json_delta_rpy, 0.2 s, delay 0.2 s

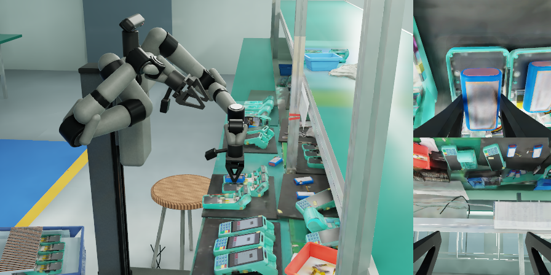R 280 -261 400, 80 -3 -60, 3 100 -1, 89. L 377 -93 66, 0 1 -100, -4 100 1, 36. Camera 448 -1751 828, -10 93 -34, 99 10 0

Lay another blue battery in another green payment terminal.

{"left": {"position": {"x": 1.9, "y": -2.0, "z": -13.4}, "rotation": {"roll": 0.4, "pitch": 0.1, "yaw": 0.8}, "grip": 0.27}}
